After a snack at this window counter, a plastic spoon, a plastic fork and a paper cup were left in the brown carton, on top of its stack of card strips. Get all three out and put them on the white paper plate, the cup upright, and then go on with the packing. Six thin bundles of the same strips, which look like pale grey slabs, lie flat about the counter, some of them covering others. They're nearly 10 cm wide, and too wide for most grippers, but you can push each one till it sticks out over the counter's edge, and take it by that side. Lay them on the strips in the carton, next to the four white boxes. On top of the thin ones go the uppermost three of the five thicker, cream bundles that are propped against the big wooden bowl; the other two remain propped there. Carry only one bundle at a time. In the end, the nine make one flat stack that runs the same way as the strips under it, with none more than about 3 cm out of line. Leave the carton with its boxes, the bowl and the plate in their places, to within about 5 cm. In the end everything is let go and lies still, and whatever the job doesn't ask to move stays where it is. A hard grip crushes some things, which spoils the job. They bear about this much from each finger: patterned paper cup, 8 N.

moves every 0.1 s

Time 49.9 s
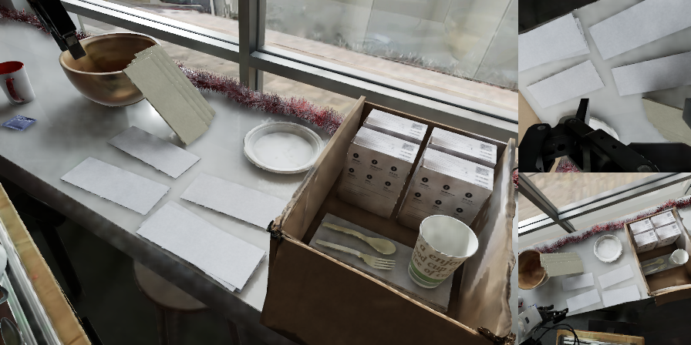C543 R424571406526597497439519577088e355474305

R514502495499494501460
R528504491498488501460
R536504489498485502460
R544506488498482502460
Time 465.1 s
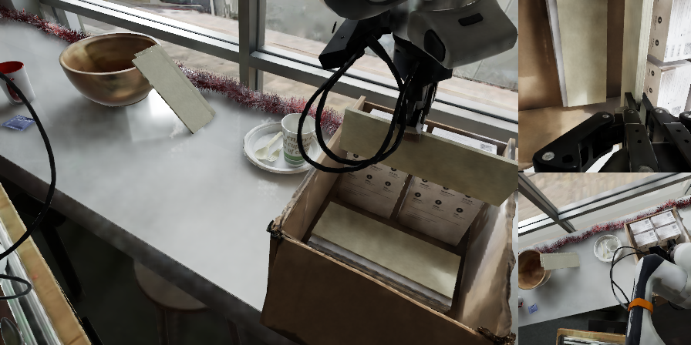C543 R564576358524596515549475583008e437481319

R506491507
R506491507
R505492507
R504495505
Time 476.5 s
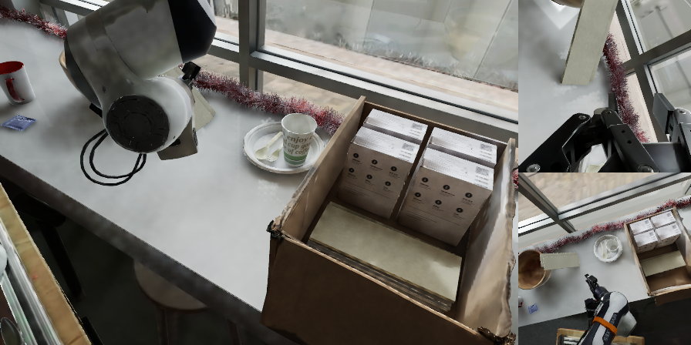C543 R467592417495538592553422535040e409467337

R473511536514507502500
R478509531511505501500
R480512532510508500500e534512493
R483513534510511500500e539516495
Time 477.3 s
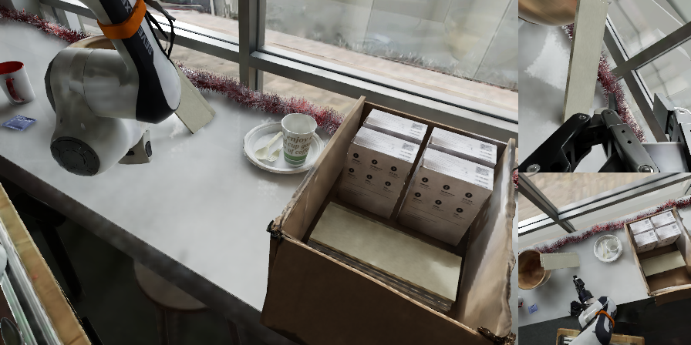C543 R451602433512524596561422512040e427474336

R491515534508518499500
R487516537509519499500
R488517538509521499500
R492517535507521499500
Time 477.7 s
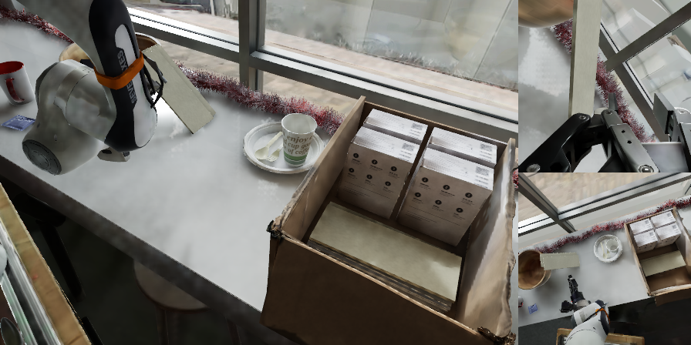C543 R444607442527518594562422497040e441485338

R492520536507522499500e568580507
R495520536506522499500e566591507
R498521535506522499500
R504518527504518500500
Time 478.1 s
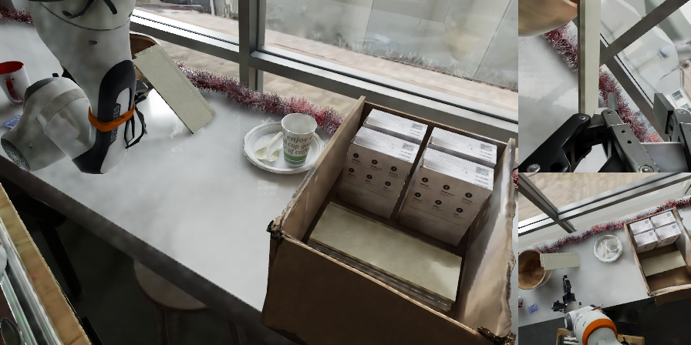C543 R437612450542513590561423483040e456503342

R506517524503516500500e539582498
R508513521503515499500e531577494
R511510519503515499500
R510507517503514499500
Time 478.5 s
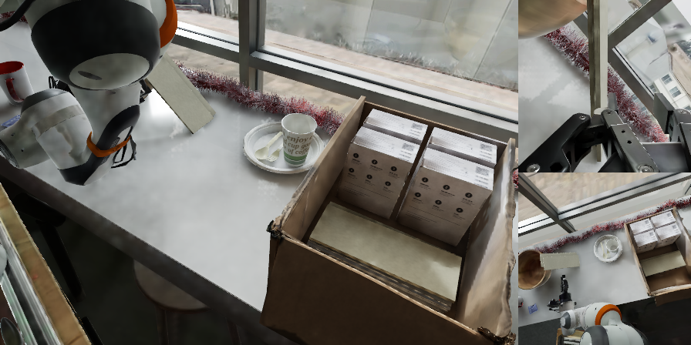C543 R435617455551512585560424475040e464522343

R510505516502512499500e515564490
R510503515502510498500e512560488
R511501514502510498500
R514499512503511498500
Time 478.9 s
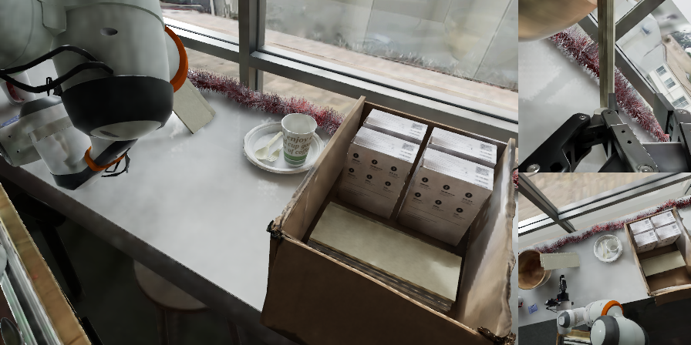C543 R432620458555512583559425471040e467535343

R514498512503511498500e505555485
R514496511502509497500e504550482
R515495508502508498500
R518495504501508498500
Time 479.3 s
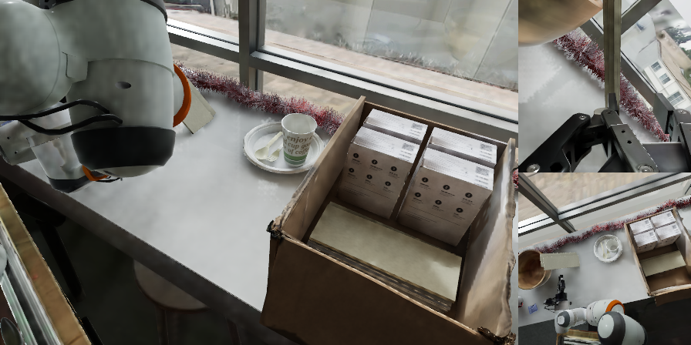C543 R431621460557511581558425469040e468546341

R520493503501507498500
R520491503501506497500
R519490504501505497500
R515492503501504498500
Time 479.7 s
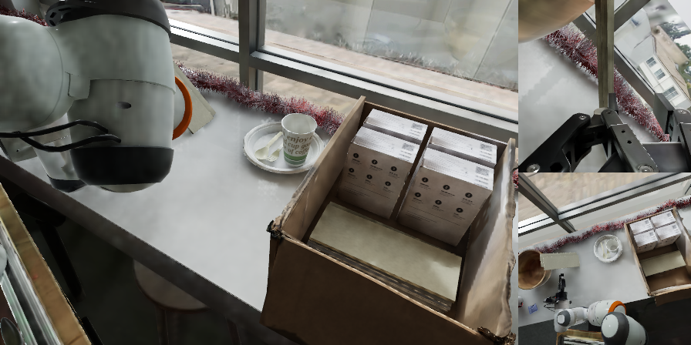C543 R434620461561510579556425466040e469549339

R509495501501503499500
R504498500
hold
hold
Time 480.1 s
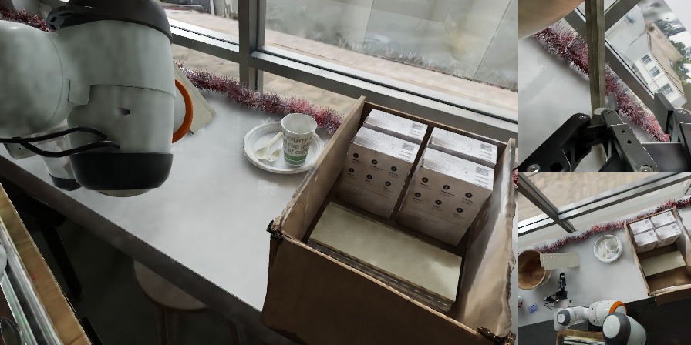C543 R436619461562509578555425464040e469550338

hold
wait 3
R500505508
R500511516
R499516524
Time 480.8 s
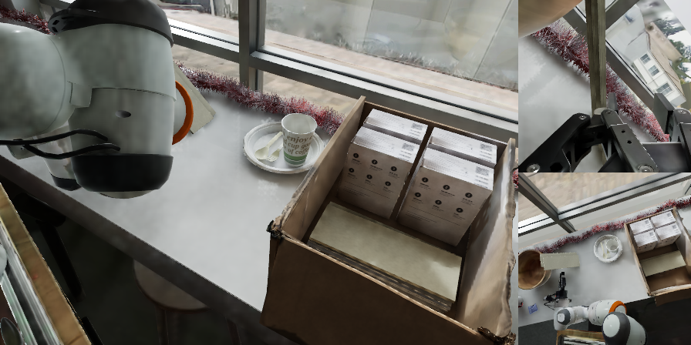C543 R437620462563509577555424464040e468551339

R496518528e495522519
R495516525e495519516
R496513522
R499510520
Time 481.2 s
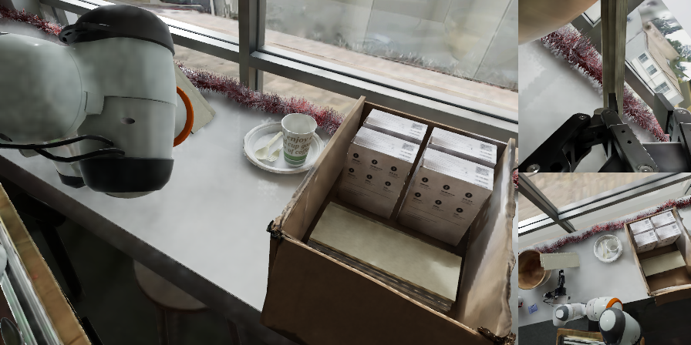C543 R437623468564508576554425463040e467556343

R499508516
R500506515499497500500
R500505514499497500500
R500504514499497500500
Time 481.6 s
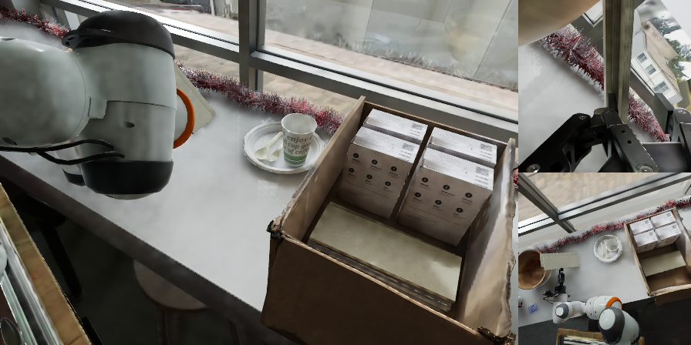C543 R438624470564508576554424462040e467557344

R500504515499497501500
R499504515498497501500
R499505515498497501500
R498506513498497501500
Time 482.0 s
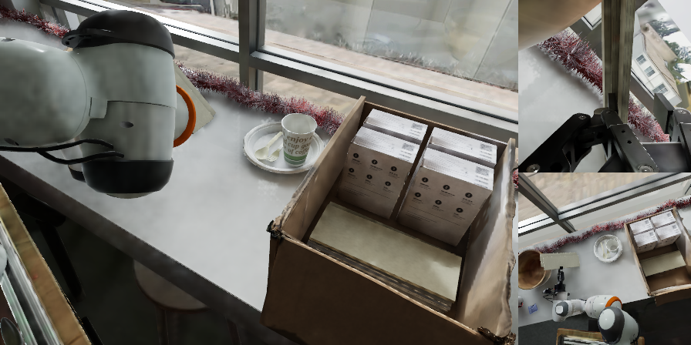C543 R440623473564507577553424462040e467557345

R497507510498497502500
R496507508498498502500
R496507506498498502500
R495507506498498502500
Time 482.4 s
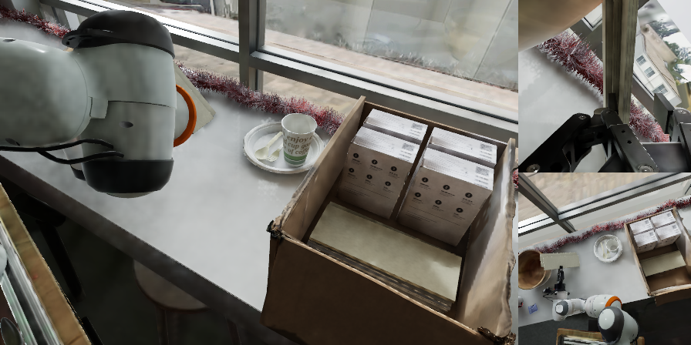C543 R440623474564507577553424463040e467557345

R495506506498498502500
R496505505498498502500
R498503504
R499501502
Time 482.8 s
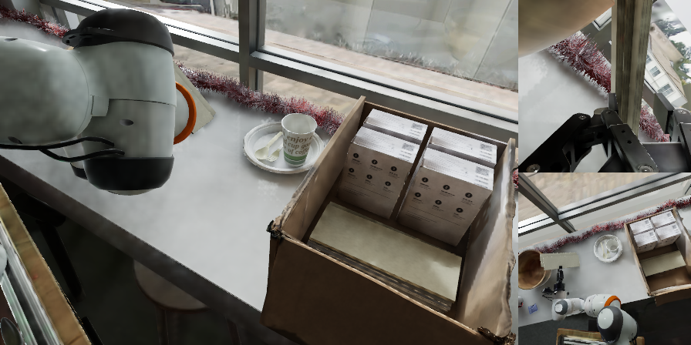C543 R439625475562509578555424465040e466557346

hold
hold
hold
R501499499500500499460
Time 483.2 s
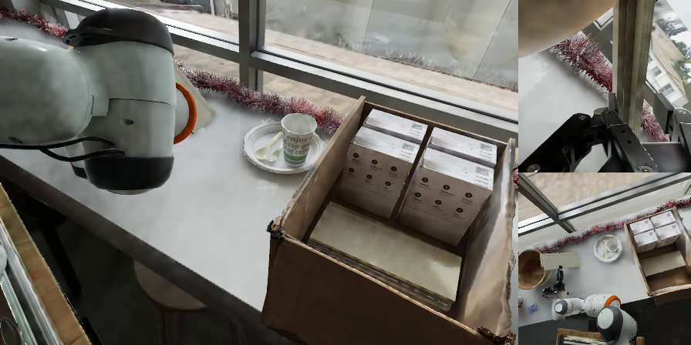C543 R439625475562510578555424465039e466557346

R501499499500500499460
R501499499500500499462
R501499499500500499472
R501499499500500499481
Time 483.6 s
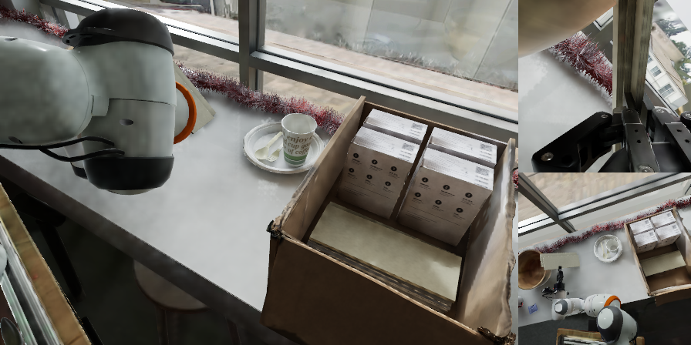C543 R439625476562510578555424465009e466557346

R500499499500500500490
R500500499500499500491
R500500499500499500491
R500500499500499500491
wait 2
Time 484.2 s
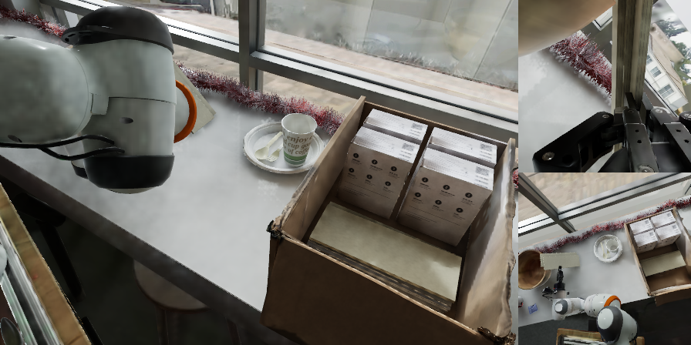C543 R439625476562509578555424465008e467557346

hold
hold
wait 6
R501494498
R503488497
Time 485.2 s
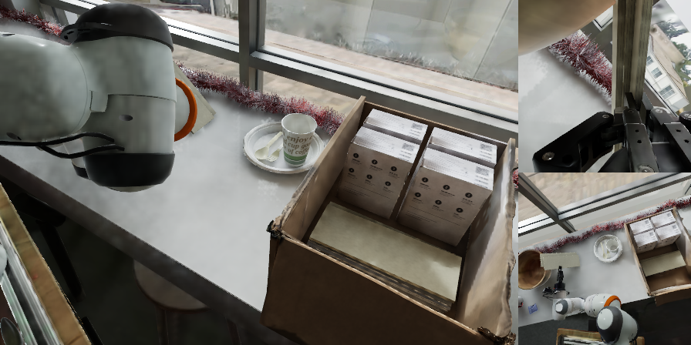C543 R439625475561510578555424466008e467556346

R505483495
R507478495
R502457487e506487470
R496439480501499499491e507483458
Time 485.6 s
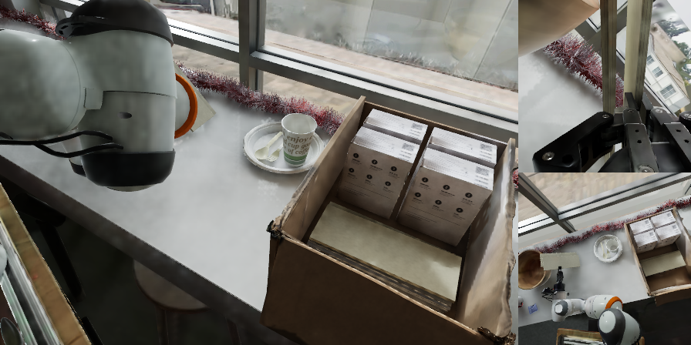C543 R439619473561510578556425465008e468552342

R497439472499491498491
R502447465497483497491
R512461461496478495491e497440414
R518469460496475493491e488434417
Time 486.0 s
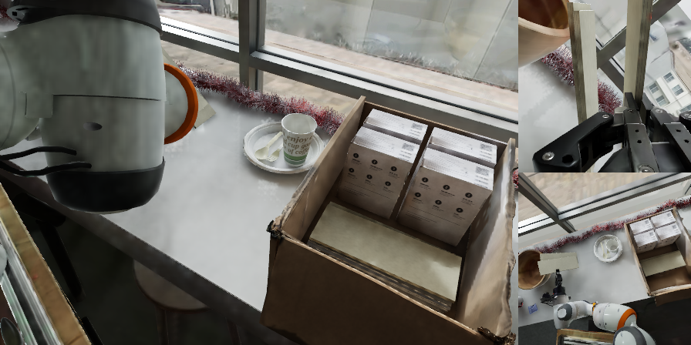C543 R438608465547513587562425478008e468541324

R519472462497474493491
R517473466498473494491
R515472471499472494491
R514472475500472493491
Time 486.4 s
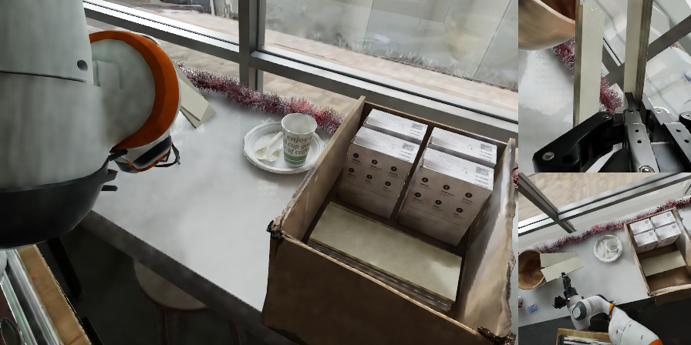C543 R441605452520517596564423500008e463526304

R517473477500473493491
R520474479499473494491
R520474481500475495491
R522475490502484495491
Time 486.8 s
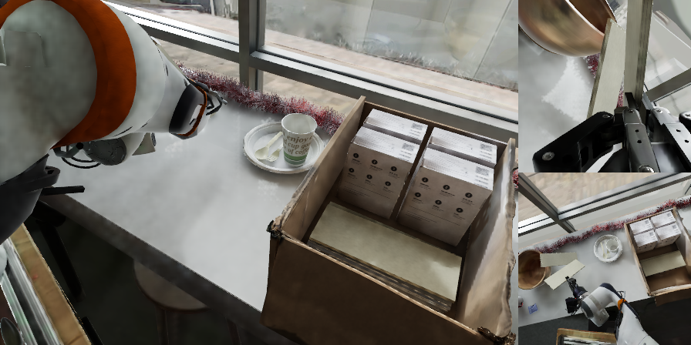C543 R442604441490524596558422526008e457520294

R521473496506489496491e491530468
R519472501508491497491e491516476
R518470497508487498491
R514469497507489498491
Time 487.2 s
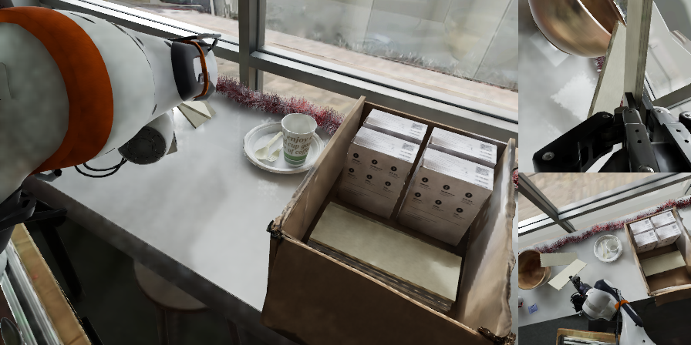C543 R447603438479526594554422533008e454520289

R512467489505483497491
R513465480503479496491
R517466470499475494491
R516472471497479494491
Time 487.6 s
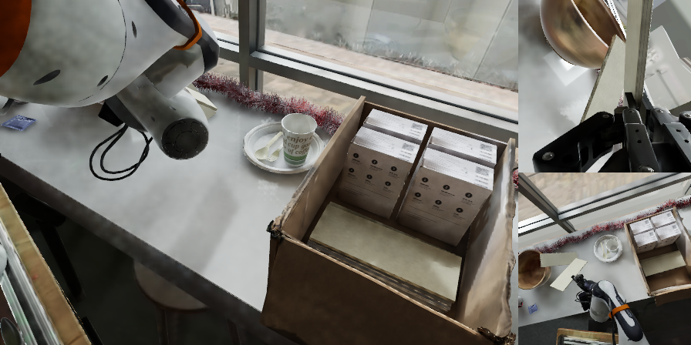C543 R452597432464525590547421541008e448505291

R522472471496483492491
R525470473496486491491
R529465473497487491491
R525466480499489492491
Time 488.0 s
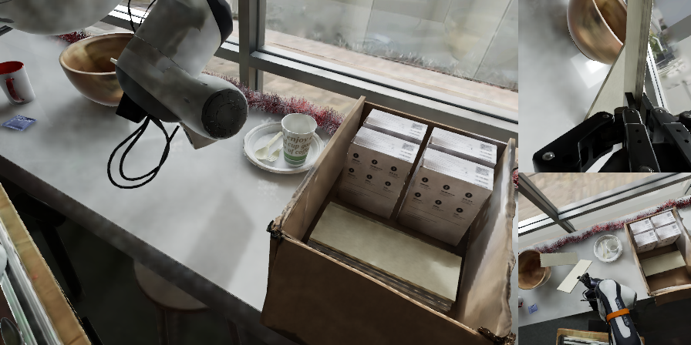C543 R459593423457535583537423552008e439490297

R527465481499492491491e470468514
R529464481499495490491e469469514
R533461479498496490491
R528464482499496491491
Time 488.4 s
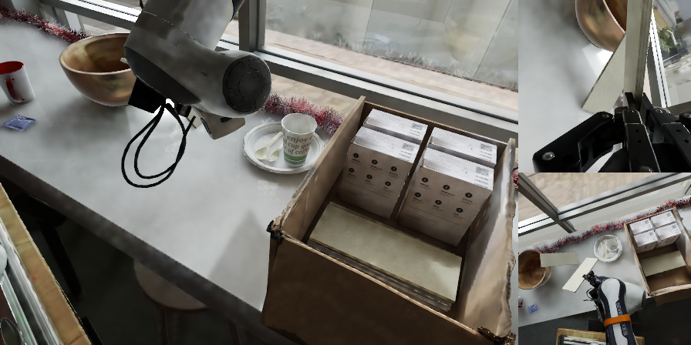C543 R468587417459543580532424557008e431481301

R529464482498496490491
R531464481498497490491
R535461480498498489491
R530464483499498490491
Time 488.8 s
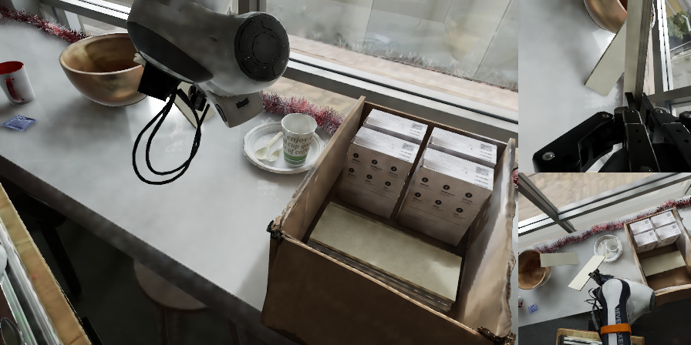C543 R477582412465552578527426562008e423476305

R532465482498498490491
R535466481497499490491
R540464479496500490491
R534466483498499491491
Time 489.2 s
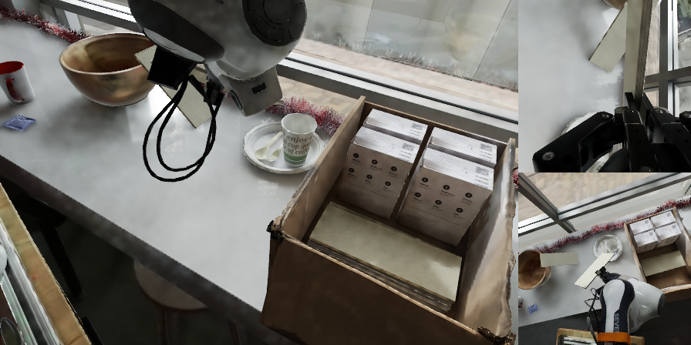C543 R486578406473560575525429566008e417472308

R535467481497499491491e485491514
R538468480496499491491e487491515
R543468477494500490491
R537470482496499491491
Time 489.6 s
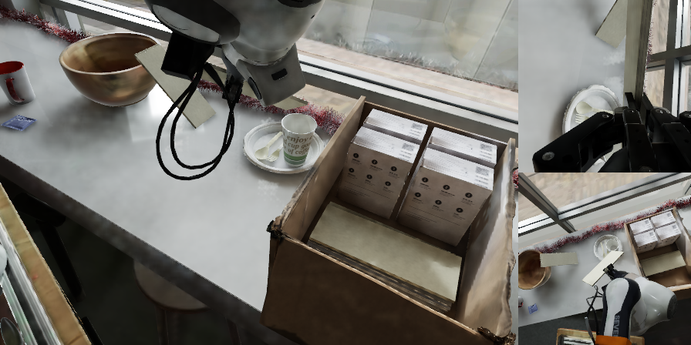C543 R496575399480567571525433570008e414469313

R538472481495500491491
R540474480494501492491
R545474476493502491491
R539475480494501492491
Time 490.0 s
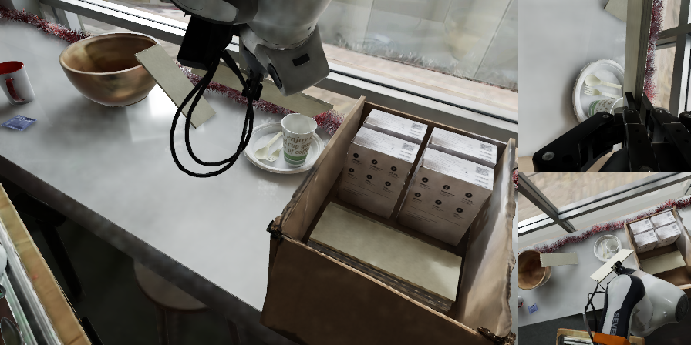C543 R506573393488574566526438574008e413468318

R542478479493501492491
R544481479492502492491
R549482477491503492491
R542482482493502493491
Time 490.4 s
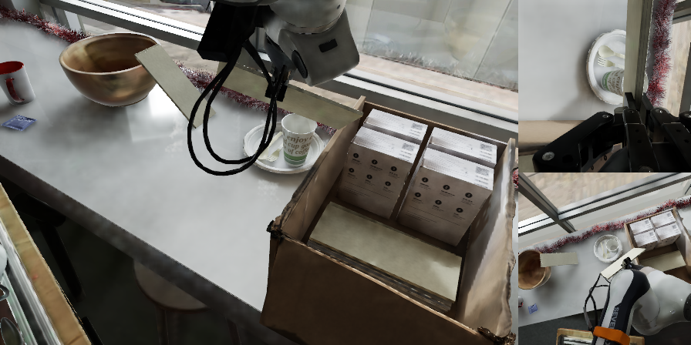C543 R516572386496582558528446579008e414468322

R543485482494503493491
R545488480493504494491
R548492477492505494491
R541492483495503495491
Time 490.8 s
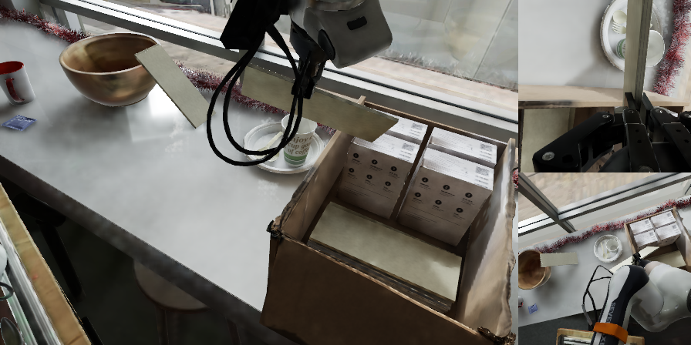C543 R527571380505588546532455583008e416469323

R541495484496503496491
R544499481496504496491
R548502478495505496491
R541503483497503497491e529516483
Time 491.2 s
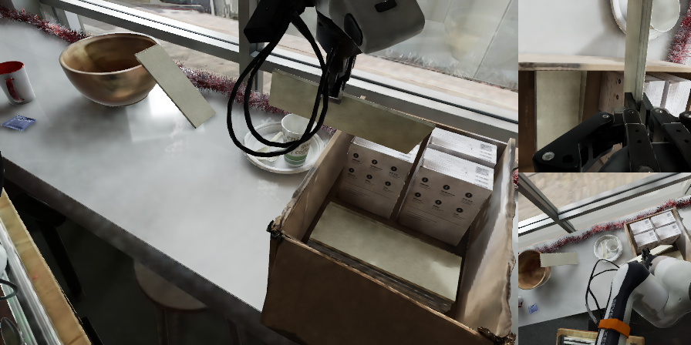C543 R538570374512592537537461585008e420470322

R542505482496503497491e531517485
R544508480494504497491
R547510478493505497491
R541511482495504498491
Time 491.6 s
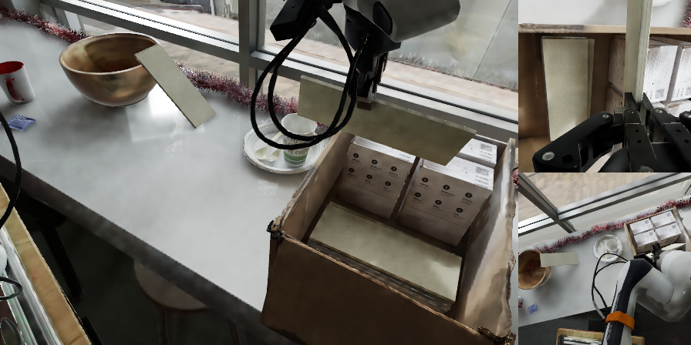C543 R548569368520594526542468585008e425473321

R538514483496503499491
R534516483496502500491
R532517484496501500491
R528518485497500501491
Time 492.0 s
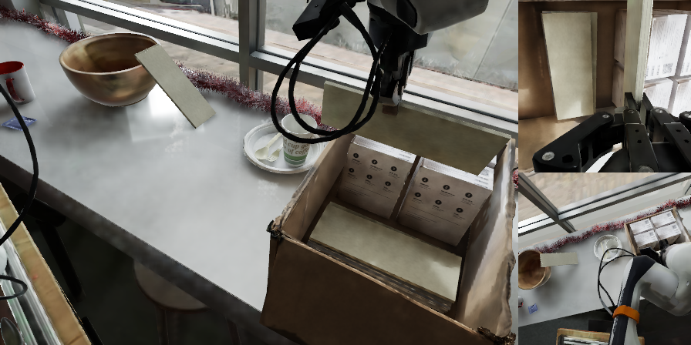C543 R556568364524595519546471584008e429475321

R524519487498500502491
R521520488498499502491
R518520488498498503491
R516520489498498503491
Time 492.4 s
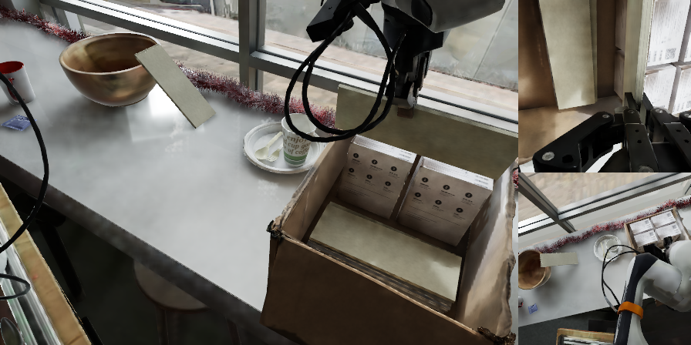C543 R561568362527595516549472583008e432477321

R515521489498498503491
R514521488498498503491
R512522489498498504491
R509522490499497504491
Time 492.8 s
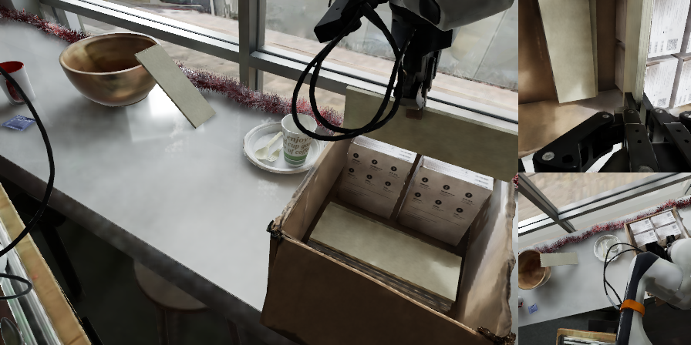C543 R563568361528595514550473582008e433478321

R507522491499497504491
R505522491499496505491
R505522491499496505491
R505522492499496505491
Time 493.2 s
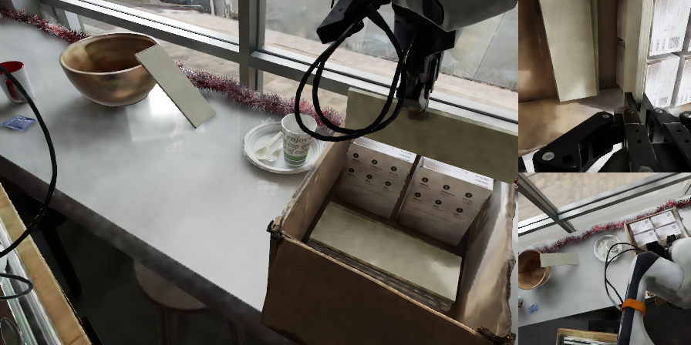C543 R564568360528595513550474583008e435479321

R504521493500496504491
R503518496501497504491
R501513499501497503491
R500506500
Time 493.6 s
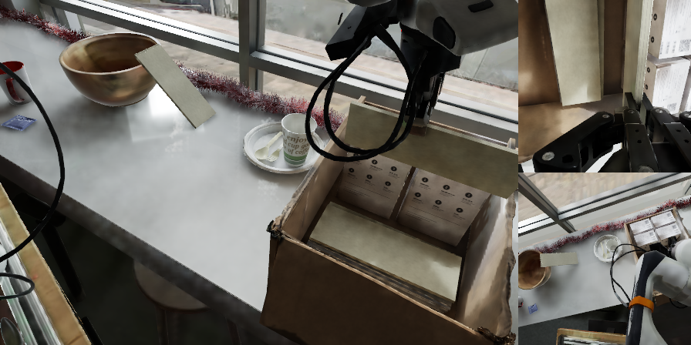C543 R565574359524596514549475584008e438481319

hold
R498497501
R497497502
R497498501
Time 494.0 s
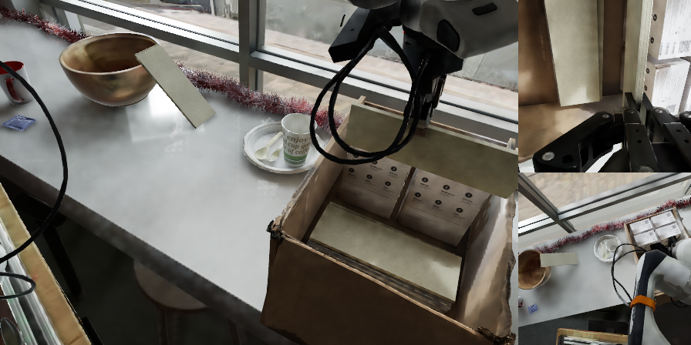C543 R566574359524596515548475584008e439482319

R496498500
R496499499
R497499499
R497499498
R497499498
R497499498
R497500498
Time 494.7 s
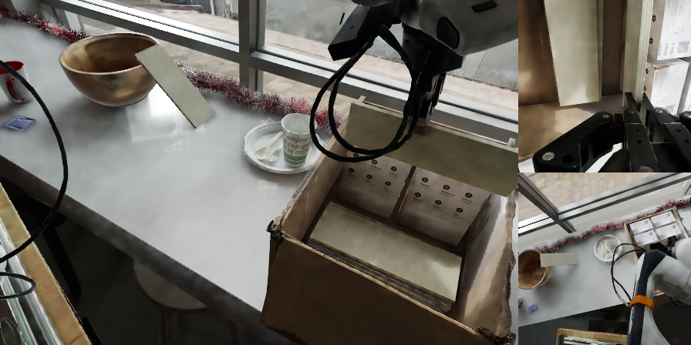C543 R566573359524596514548476584008e439482319

R497500499
R497501499
R498501500
hold
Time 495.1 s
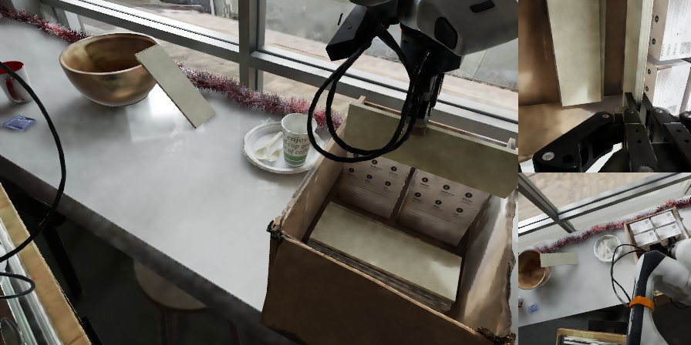C543 R565573359523596514548476585008e438482319

hold
hold
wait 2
R501514501
R501530500
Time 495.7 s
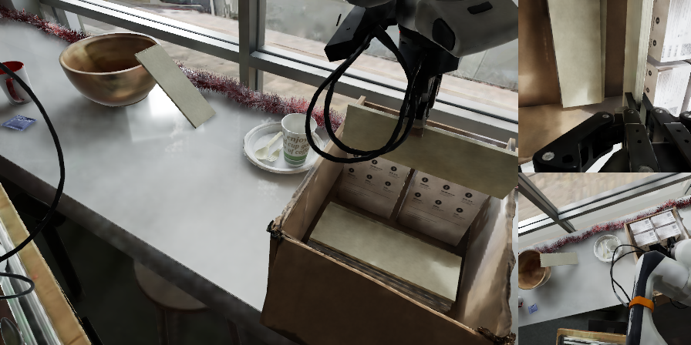C543 R564575359523596514548476585008e438482319

R501540500
R504549499
R507553499
R509552501
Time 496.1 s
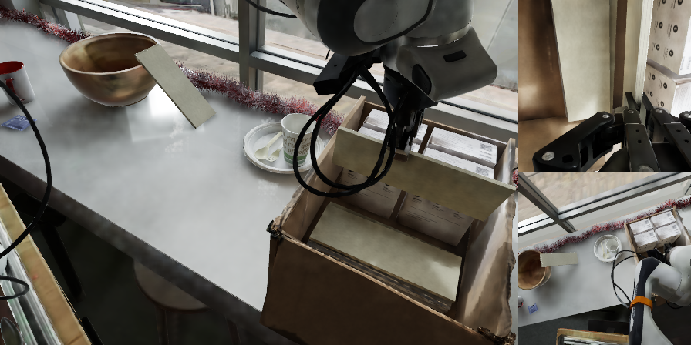C543 R562587357522597514549476584008e440484317

R510552502
R510549504e522520504
R510543504e520519506
R509537504
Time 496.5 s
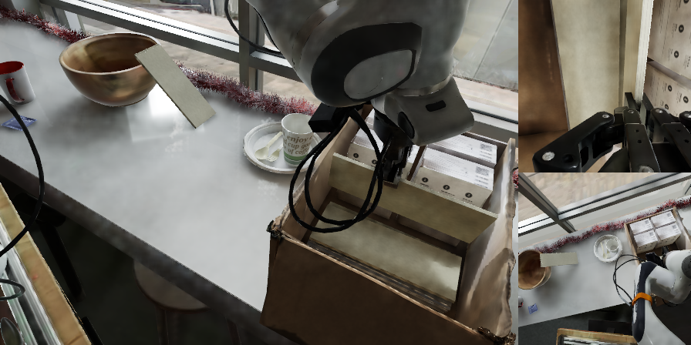C543 R562599357522596515549476584008e445488317

R509531505
R508527504
R508524504
R508522503
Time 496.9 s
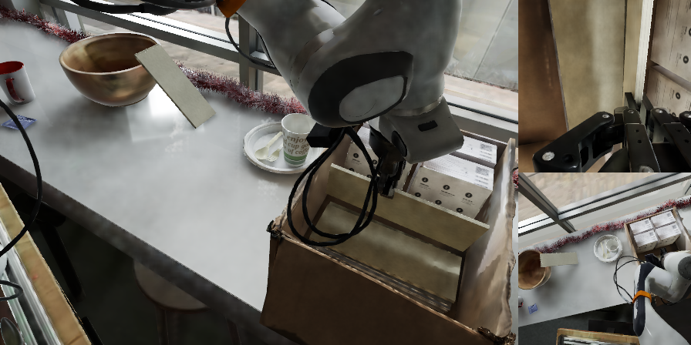C543 R562605357522596515549476584008e447490317

R508520504
R508519504
R508516504
R508516504
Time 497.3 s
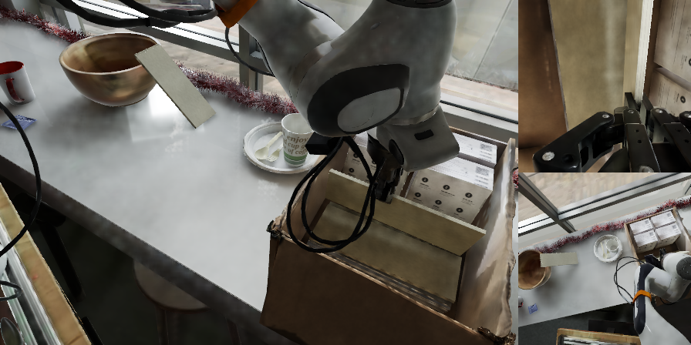C543 R562608357522596515549476584008e448492317

R508517504
R508516504
R508515504
R508513504
